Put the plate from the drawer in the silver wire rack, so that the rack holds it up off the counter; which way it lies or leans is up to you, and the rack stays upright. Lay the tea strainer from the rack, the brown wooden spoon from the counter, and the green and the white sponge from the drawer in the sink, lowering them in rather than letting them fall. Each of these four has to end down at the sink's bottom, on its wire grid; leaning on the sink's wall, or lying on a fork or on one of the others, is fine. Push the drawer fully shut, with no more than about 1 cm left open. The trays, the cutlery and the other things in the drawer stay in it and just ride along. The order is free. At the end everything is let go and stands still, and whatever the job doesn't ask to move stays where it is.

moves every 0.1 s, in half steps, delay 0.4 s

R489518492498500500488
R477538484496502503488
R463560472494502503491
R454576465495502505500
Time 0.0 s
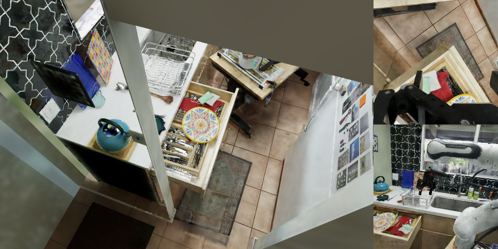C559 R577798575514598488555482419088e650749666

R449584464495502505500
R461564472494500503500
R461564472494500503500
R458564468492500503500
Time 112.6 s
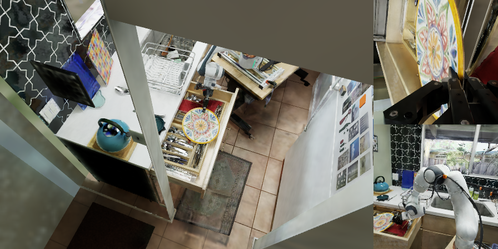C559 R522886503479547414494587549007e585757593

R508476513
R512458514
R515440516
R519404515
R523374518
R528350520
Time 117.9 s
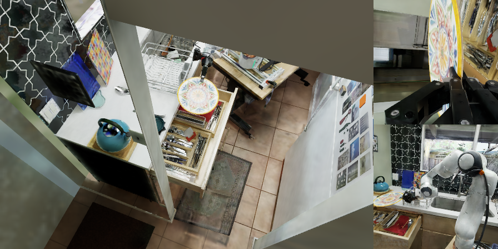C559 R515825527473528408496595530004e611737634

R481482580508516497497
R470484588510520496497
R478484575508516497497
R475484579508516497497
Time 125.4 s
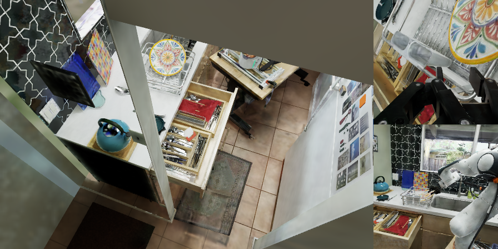C559 R500821591465569436470556577041e634739650

R570502436523446502500
R570504434523446502500
R568506434523446502460
R568508432525446504460
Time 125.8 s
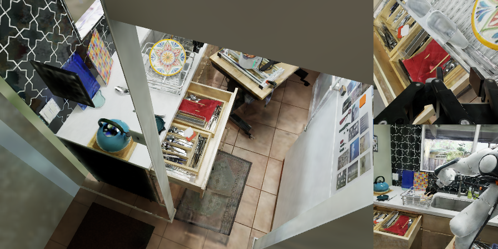C559 R511822581479576439450545574041e635739649

R566510430525446504464
R566512430525446502474
R564516431525446502485
R562518431527446502495
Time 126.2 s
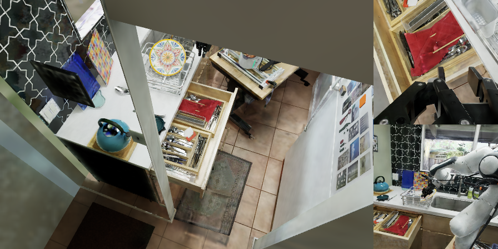C559 R521823573490584447432534566026e636739647

R558522432527446502500
R558524432529446501500
R558526432529448501500
R558526432529448501500
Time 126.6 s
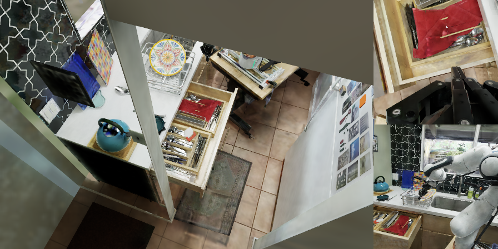C559 R531825564498591459417521552000e636739645

R558528432529448501500
R558528432529448501500
R558532432529448501500
R560536431529448501500
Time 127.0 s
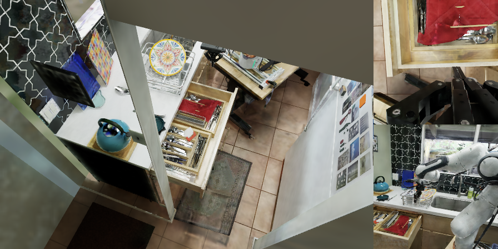C559 R539829555501597474407510534000e633738642

R559542429529448501500
R561546429531448501500
R561550429531450501500
R561552429529450501500
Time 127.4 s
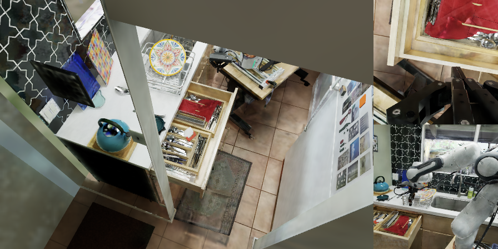C559 R547833546499599489401501513000e629737637

R545540444522464498500
R544544446520466499500
R544548446522466500500
R539544453520472499500
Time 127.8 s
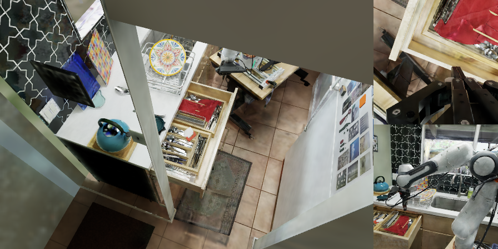C559 R557840536493600504401494485000e624737630

R546552446520470501500
R547558444520468501500
R546554448518470501500
R547562444520470501500
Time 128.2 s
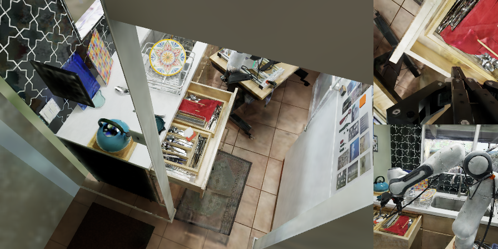C559 R562846530487599511405491469000e619737624

R547566442521468503500
R542564446519470503500
R544570446521468505500
R544574446523466506500
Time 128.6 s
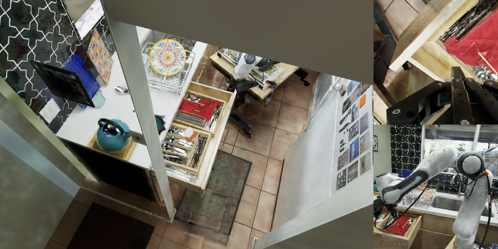C559 R568852524481597516411490456000e614738618

R537564455521472505500
R537570453523470506500
R535576454528466508500
R529580455531462513500
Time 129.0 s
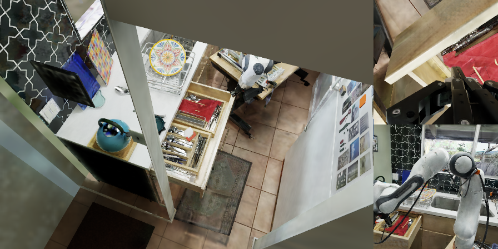C559 R573860516472594518421488440000e608741609

R529588457533460515500
R520588462533460517500
R509584470534462519500
R499564482527472514500
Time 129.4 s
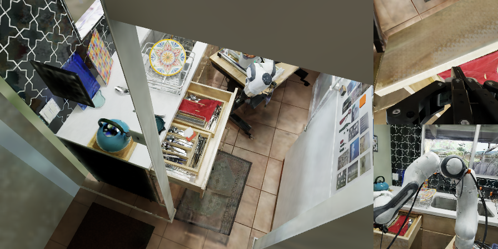C559 R578869510462590521433489426000e603747599

R492556489525476514500
R487548494522478513500
R485542496522478513500
R490536500522482511500
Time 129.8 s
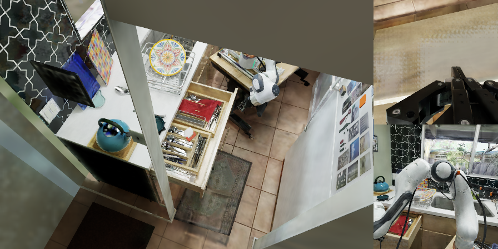C559 R581879505449583522451492413000e601754588

R487530504519486507500
R483524507517490505500
R479518509517490503500e513514482
R475516510517492503500e514512484
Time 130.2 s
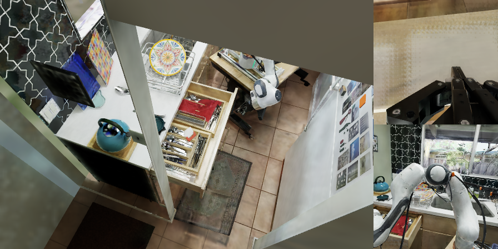C559 R580885503441578520460494408000e600758583

R477516510517492503500
R483516509514492502500
R489516508512492500500
R493516507512494500500
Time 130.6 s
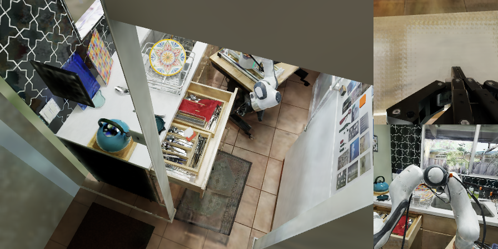C559 R577886504439576521463495407000e600759582

R495516507512494500500
R497516507510496498500
R497516507510496498500
R497516507510496498500
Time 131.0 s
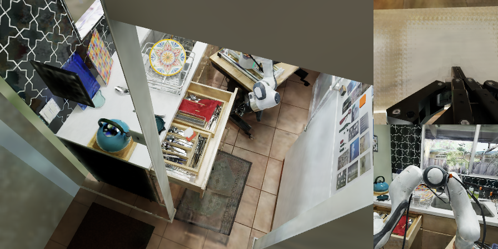C559 R576886504438575521464496407000e601760581

R499514506510496498500
R503512504508498499500
R504506501
hold
R502498502
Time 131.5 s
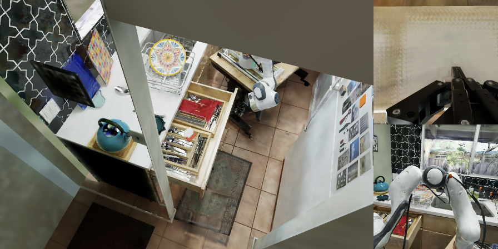C559 R575888505437574522466499406000e601760580

R501494504
R499496504
R499496504
R501498504
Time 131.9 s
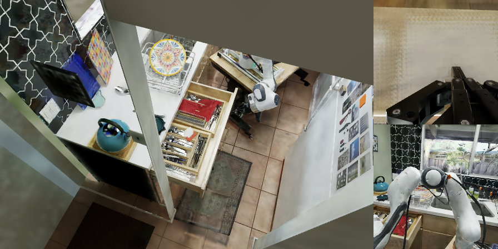C559 R575889504437575523467501406000e602761579

hold
hold
R493498505
R483498507
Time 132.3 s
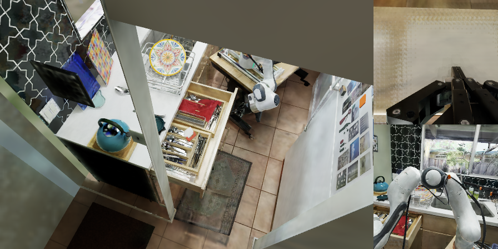C559 R575889504437574524466501406000e602761579

R473498510
R466498514
R443498522
R424498529
R414498534
R393496542
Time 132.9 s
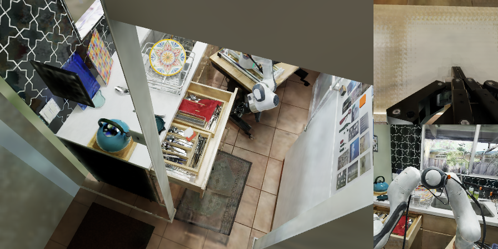C559 R573889505437574525465502406000e601761579

R382496548
R377494551496496501500
R379494550496494501500
R383492550496494501500
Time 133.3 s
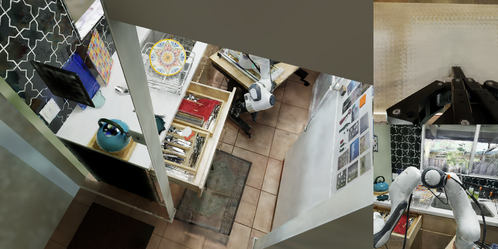C559 R567889507438574526464503407000e599761581

R392492548496494501500
R400492545496494501500
R408492542494492501500
R413494541494492499500
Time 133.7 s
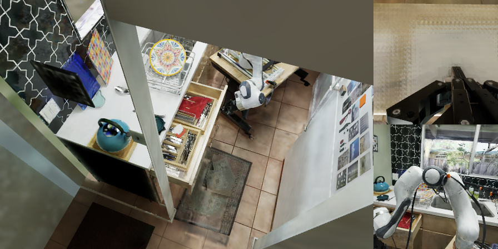C559 R550889513438574527463503407000e595759584

R415496540496492499500
R415496540496492499500
R415496540496492499500
R413496541496492499500
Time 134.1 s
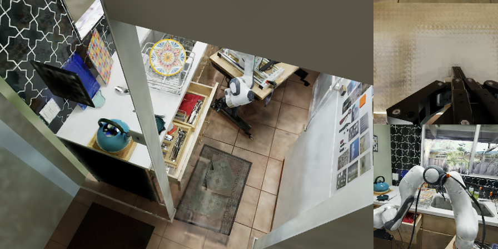C559 R534889518438573527463502407000e590759587

R410496541496492499500
R408496544496494499500
R406494542496494499500
R401494541496494499500
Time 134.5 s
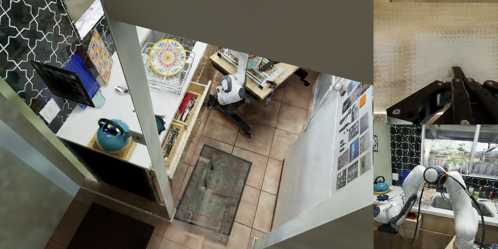C559 R521889523438574526463502407000e587758589

R407496536498494500500
R418498530498494500500e480504513
R431502524498494500500
R455506509496494499500
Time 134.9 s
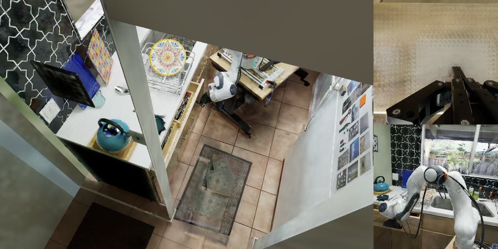C559 R508889529438574526464502407000e583758592

R464510504496494499500
R470514501496492499500
R470514501496492499500
R476514500496494499500
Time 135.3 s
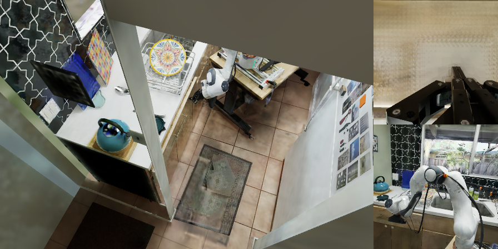C559 R497887534438574527463502407000e581759593

R478514502496494499500
R478514500497494496500
R484514499497492496500
R484514499495494497500
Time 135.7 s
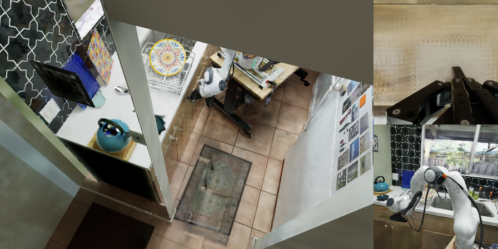C559 R494887535437573526463502407000e580759594

R484514499496494499500
R484514499496494499500
R484514499496494499500
R480512501496494499500
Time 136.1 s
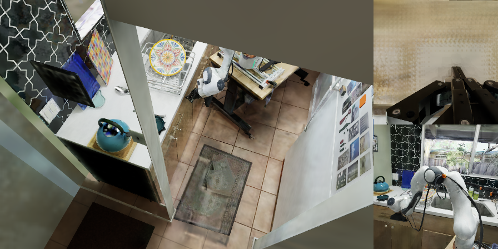C559 R492887536438574526463502407000e579760594

R478512502496494499500
R478512504498494498500
R478512504498494498500
R478512504498494498500
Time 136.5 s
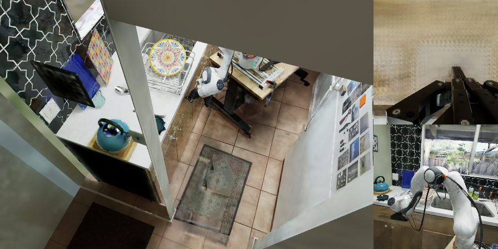C559 R491887536438574526463502407000e579760594

R478512504496496499500
R478512504
R479510506
R479506508
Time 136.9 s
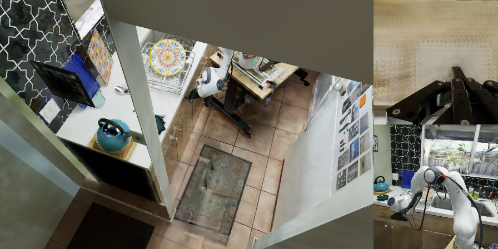C559 R491887536438574526464502407000e578760594

R481506507
R481504509
R481504509
R504496501500498502540
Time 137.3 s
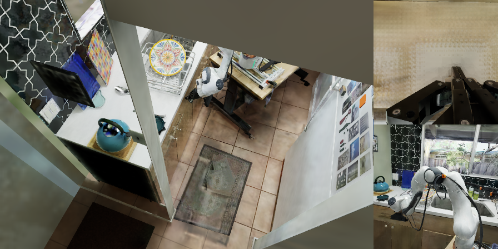C559 R491888535438575524465501406000e578760594

R527490493500498502540
R552476483500498502540
R577464475500500502540
R591456475500500502540
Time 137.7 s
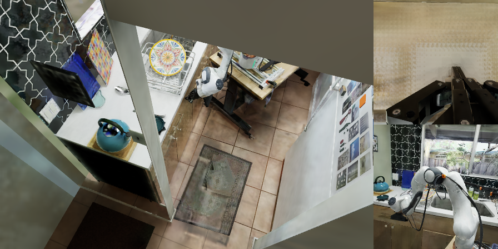C559 R491888535438575524465501406004e578760594

R610436476500502502540
R624422480500504502540
R629408485500504500535
R630400487500504500526
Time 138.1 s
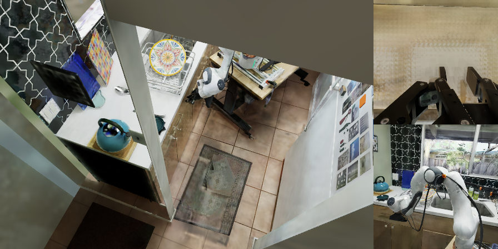C559 R495887531438575522467501405043e580759594

R613412498502504500516
R596426506504502499506
R570454517
R548476522
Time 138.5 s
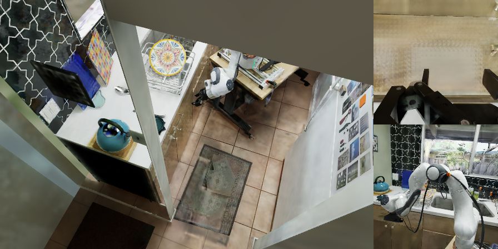C559 R509877524437575522467500406082e587754595

R534490525
R530494523
R528494522
R528494522
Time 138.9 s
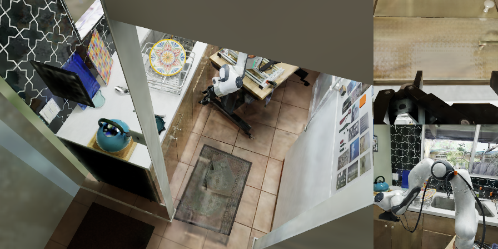C559 R517868521437575522467499406088e592750598

R525492518
R520490513
R513492506
R506494501
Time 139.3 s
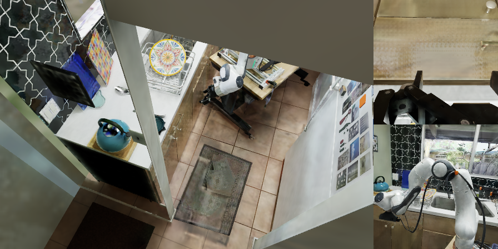C559 R518868523438575523466501406088e593749599

hold
R498502498
R497504496
R497504496
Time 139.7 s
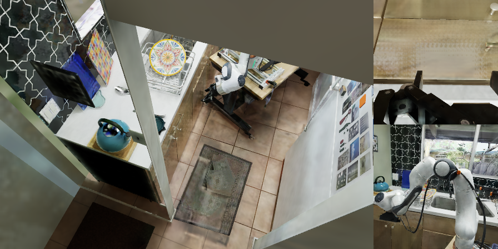C559 R521867525438575523466501406088e595748600

R495504497
R495504497
R495504497
R497504496
R497504496
R497504496
R497504496
R497504496
R495502497
R495502497
R495500497
R495500497
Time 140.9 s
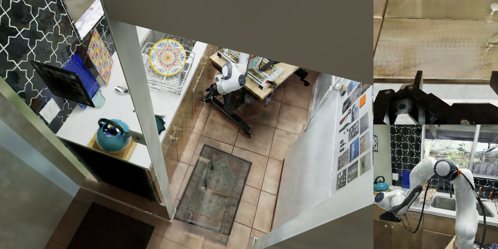C559 R521867525438575524466502406088e595748601

hold
hold
hold
hold
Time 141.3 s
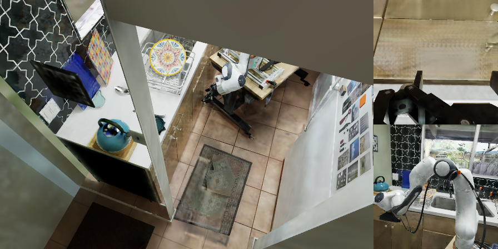C559 R521867524438575524466501406088e595748600

hold
hold
hold
hold
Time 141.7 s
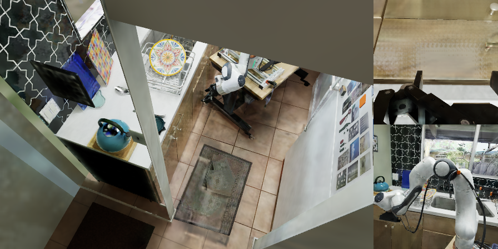C559 R520867524438575524466501406088e595748600

hold
hold
hold
hold
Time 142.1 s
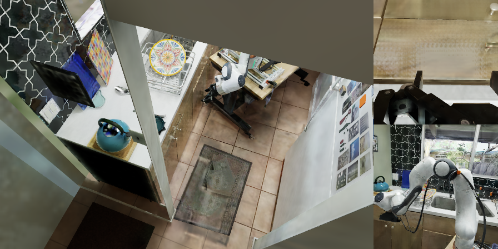C559 R520867524438575524466501406088e595748600

hold
hold
hold
hold
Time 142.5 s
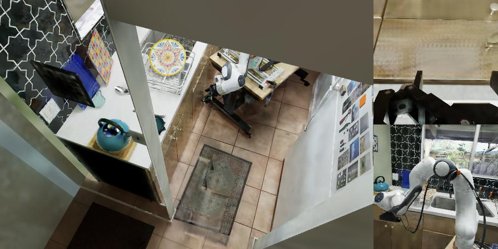C559 R520867524438575524466501406088e595748600

done
